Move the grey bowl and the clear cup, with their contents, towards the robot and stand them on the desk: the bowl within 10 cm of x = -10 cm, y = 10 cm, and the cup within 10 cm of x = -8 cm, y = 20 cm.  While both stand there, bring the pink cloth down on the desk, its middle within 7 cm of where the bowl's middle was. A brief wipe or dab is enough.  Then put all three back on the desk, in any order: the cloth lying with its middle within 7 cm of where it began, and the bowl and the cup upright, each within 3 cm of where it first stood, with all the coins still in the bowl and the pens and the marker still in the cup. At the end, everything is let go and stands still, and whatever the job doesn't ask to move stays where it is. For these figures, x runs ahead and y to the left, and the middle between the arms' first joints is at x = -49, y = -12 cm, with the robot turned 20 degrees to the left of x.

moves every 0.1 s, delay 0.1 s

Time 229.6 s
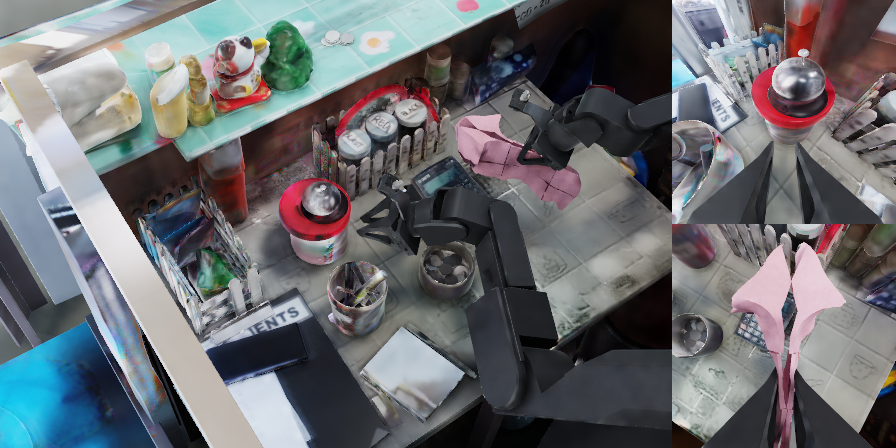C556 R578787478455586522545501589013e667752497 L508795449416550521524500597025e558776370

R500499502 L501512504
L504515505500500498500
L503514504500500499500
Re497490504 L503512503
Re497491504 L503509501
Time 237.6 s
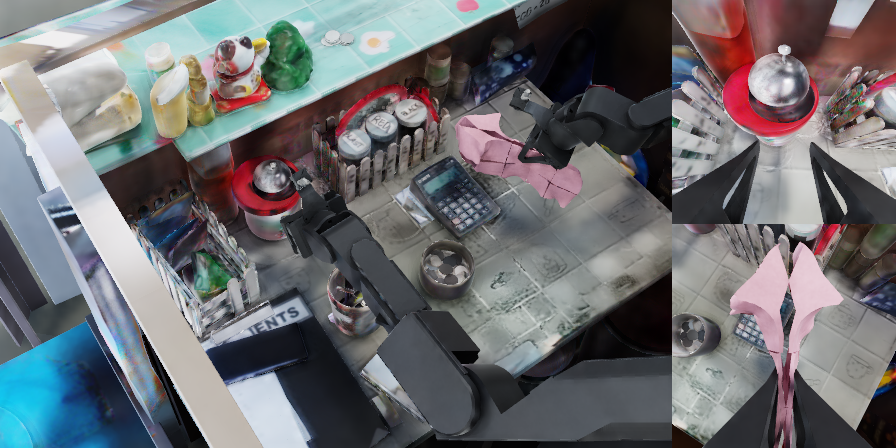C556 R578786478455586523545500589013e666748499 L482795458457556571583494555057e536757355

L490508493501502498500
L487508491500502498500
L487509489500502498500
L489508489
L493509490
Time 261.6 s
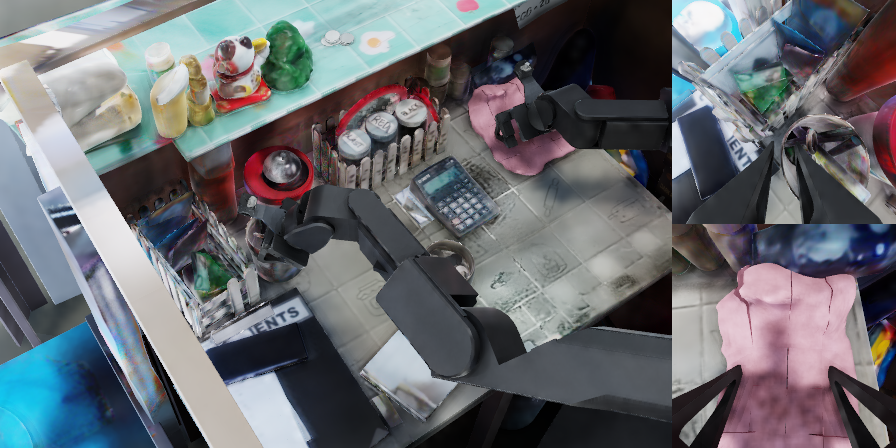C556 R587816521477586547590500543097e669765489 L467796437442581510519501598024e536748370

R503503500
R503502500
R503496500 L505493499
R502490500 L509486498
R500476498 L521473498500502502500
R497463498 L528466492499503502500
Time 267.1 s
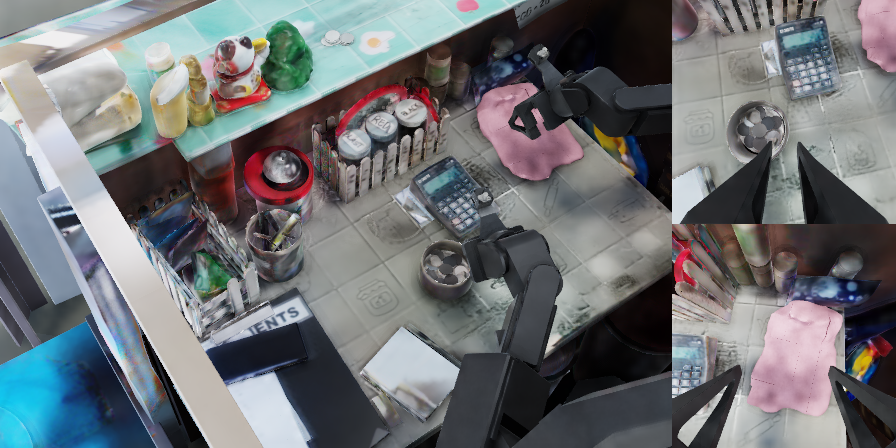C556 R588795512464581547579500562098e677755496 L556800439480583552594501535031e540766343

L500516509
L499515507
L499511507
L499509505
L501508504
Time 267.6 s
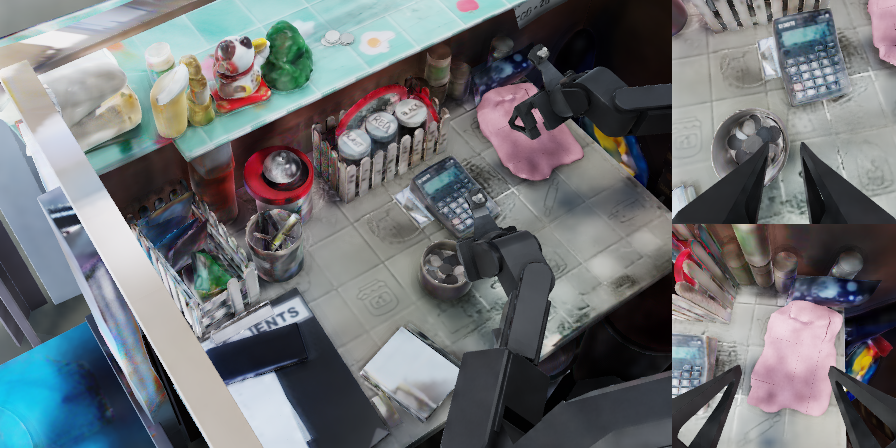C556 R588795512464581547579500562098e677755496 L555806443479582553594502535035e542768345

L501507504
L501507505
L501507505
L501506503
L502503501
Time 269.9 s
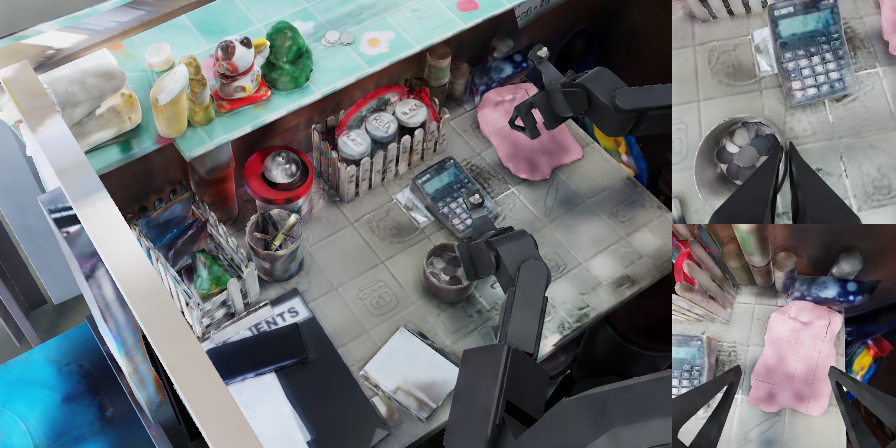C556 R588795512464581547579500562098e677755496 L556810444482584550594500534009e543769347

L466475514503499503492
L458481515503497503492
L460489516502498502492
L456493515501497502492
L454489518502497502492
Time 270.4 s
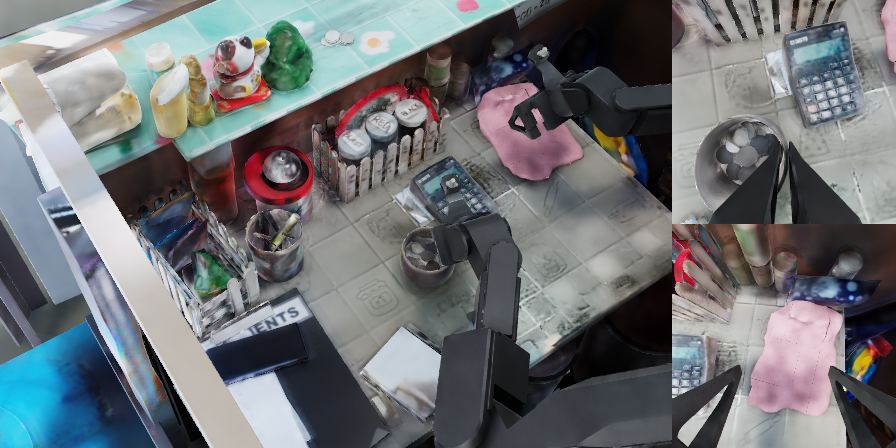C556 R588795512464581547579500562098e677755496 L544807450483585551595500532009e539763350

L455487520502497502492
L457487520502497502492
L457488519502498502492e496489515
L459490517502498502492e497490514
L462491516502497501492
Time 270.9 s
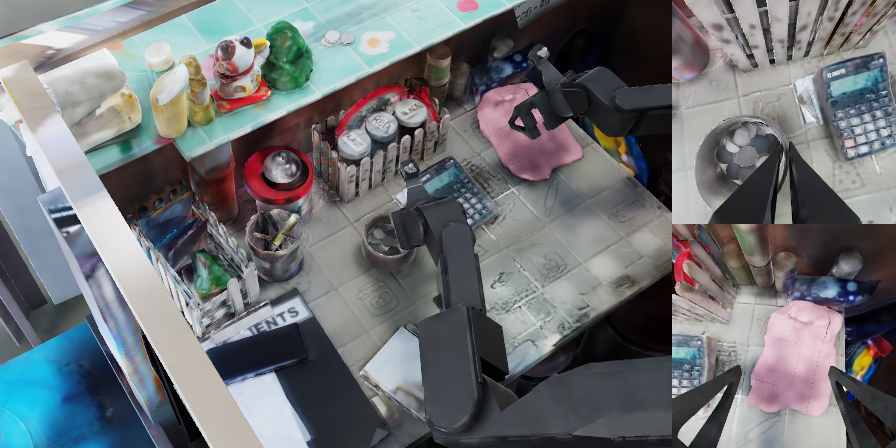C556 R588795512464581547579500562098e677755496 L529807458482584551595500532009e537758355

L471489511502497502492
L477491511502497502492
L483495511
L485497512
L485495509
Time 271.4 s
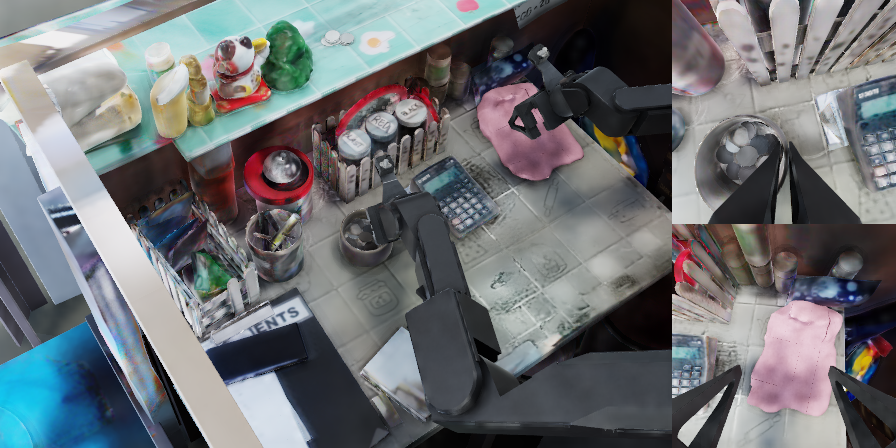C556 R588795512464581547579500562098e677755496 L520809462481584550594501534009e537756360

L487492507
L489493506
L492496506
L492498506
L493501504
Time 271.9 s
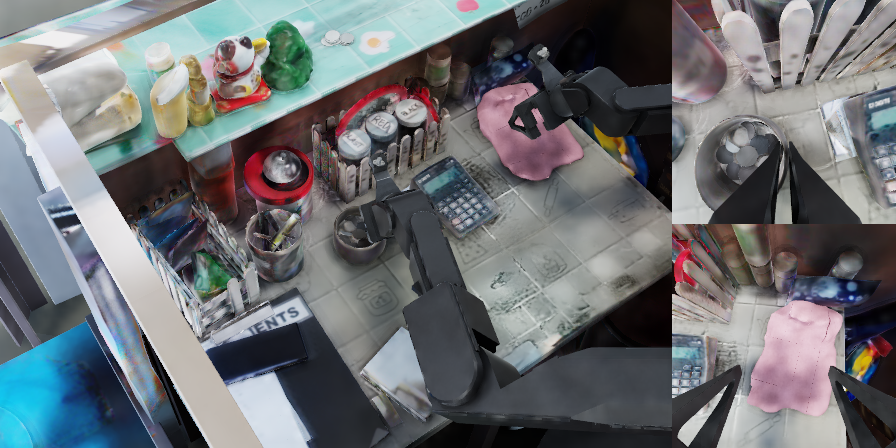C556 R588795512464581547579500562098e677755496 L517810464480584551594501534009e537756363

L493502502
L494502500
L494501499
L495500499
L495499499
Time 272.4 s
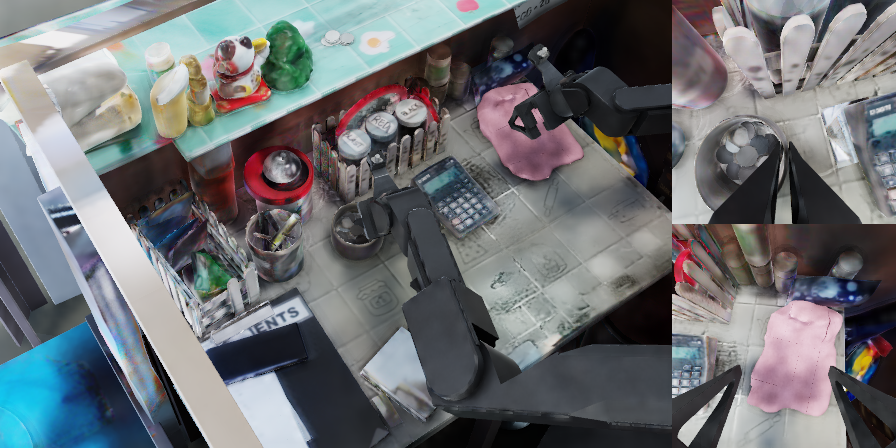C556 R588795512464581547579500562098e677755496 L516810466480583552594501534009e537755364

L495499499
L495499499
L496500498
L496501498
L497501498
L497500498
L498500499
L498500499
L498500499
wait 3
L499500499500500500528
L500500499500500500528
L501499500500500500523
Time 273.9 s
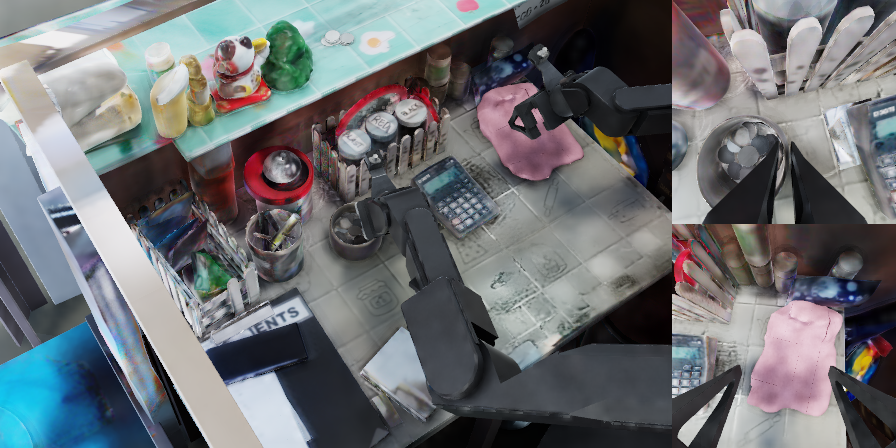C556 R588795512464581547579500562098e677755496 L515810465479583552594502535022e537755365

L503498502501501500505
L503498502
L503498501
L502499501
L504492497
L505486492
L509471480
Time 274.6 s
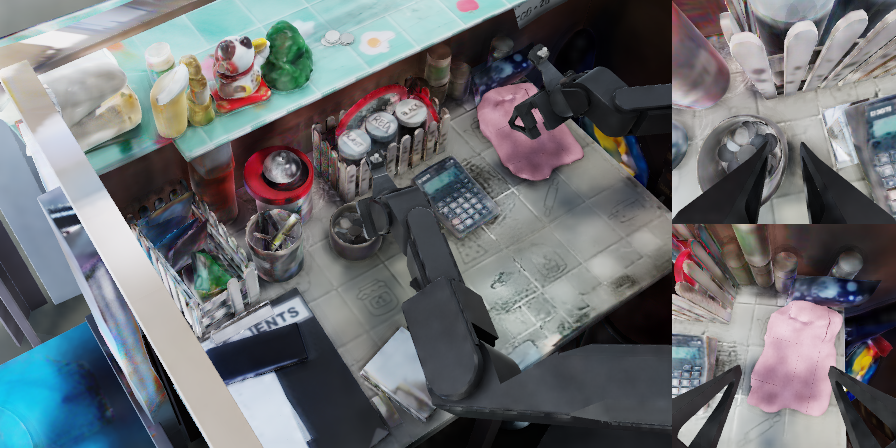C556 R588795512464581547579500562098e677755496 L517808465480583552594501534035e537755363

L512461470
L521457466
L529458469502503500500
L529469478502503500500
L520478485502502501500e501505482
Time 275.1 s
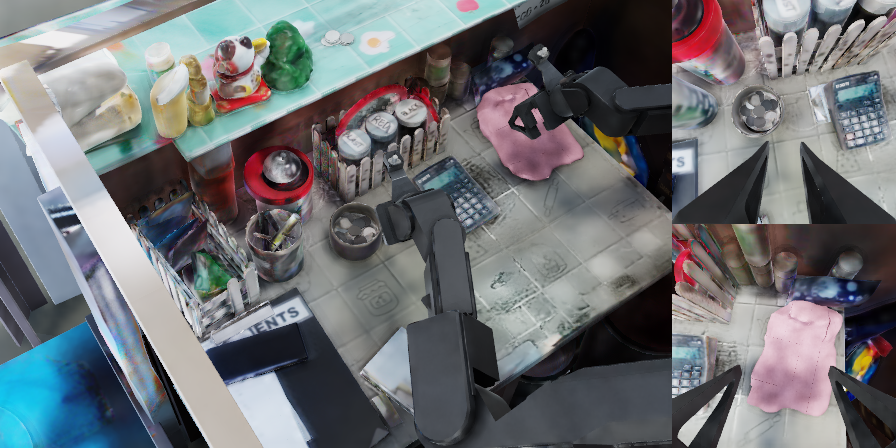C556 R588795512464581547579500562098e677755496 L524793451480584551593500536035e533754349

L509489492e502505491
L503497496
L497500496
L497501496
L497500497
L497501497
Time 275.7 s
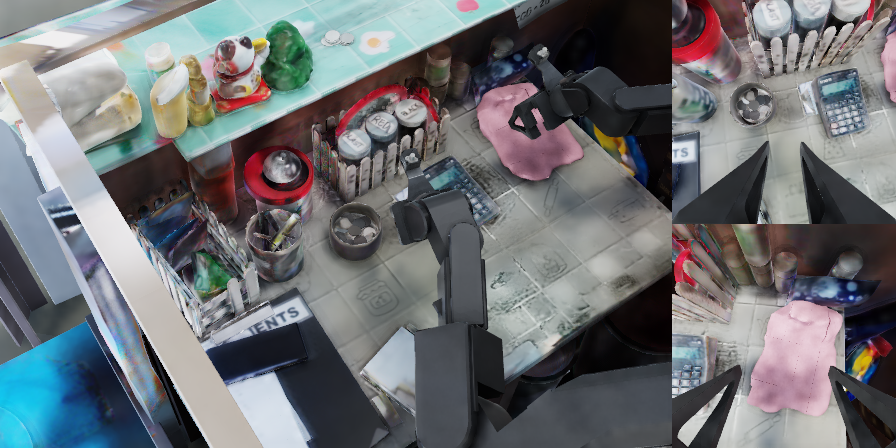C556 R588795512464581547579500562098e677755496 L528789449481583552594501534035e533755346

L498500497
L498500498
hold
hold
hold
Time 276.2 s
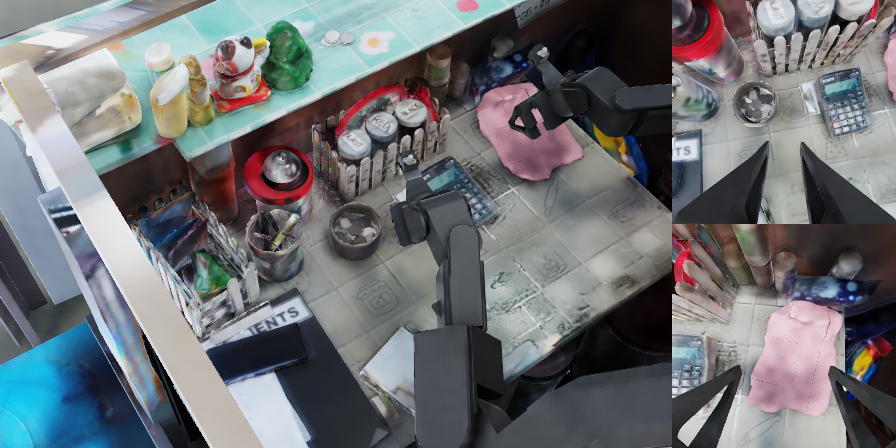C556 R588795512464581547579500562098e677755496 L528789448480583552594501534035e533755345

hold
hold
hold
hold
hold
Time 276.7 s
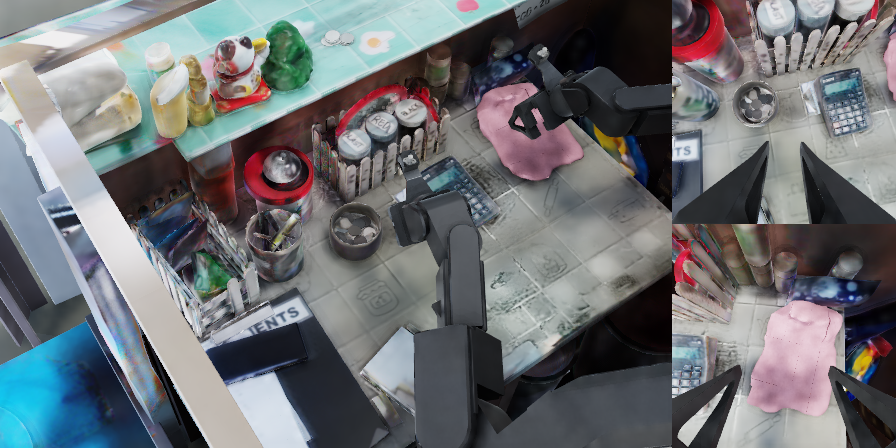C556 R588795512464581547579500562098e677755496 L528789448480583552594501535035e533755345

hold
hold
hold
hold
hold
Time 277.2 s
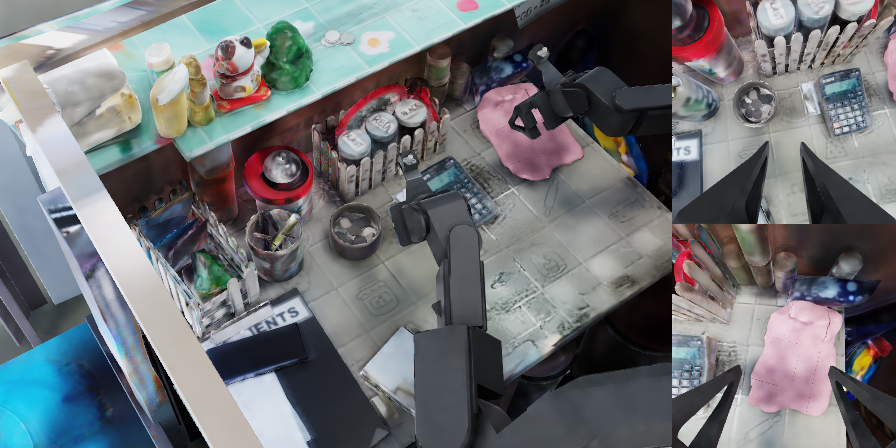C556 R588795512464581547579500562098e677755496 L528789448480583552594501535035e533755345

done
